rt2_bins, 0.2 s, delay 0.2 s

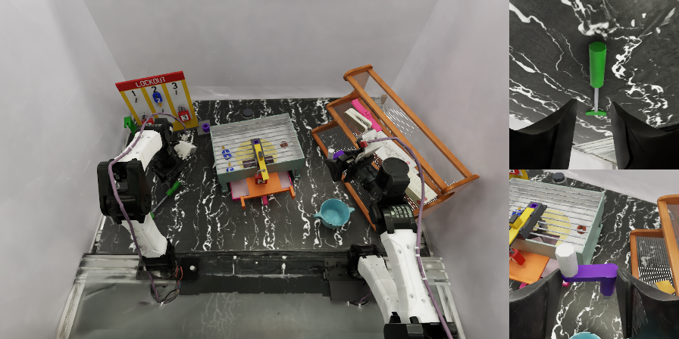R 265 -223 273, 87 46 -15, 47 -88 -1, 57. L 296 338 70, 3 1 -100, -56 -83 -3, 36. Camera -192 2 962, 51 2 -86, 1 -100 -2

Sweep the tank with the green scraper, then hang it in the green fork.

0 128 128 128 128 128 128 210 128 128 128 128 128 129 156
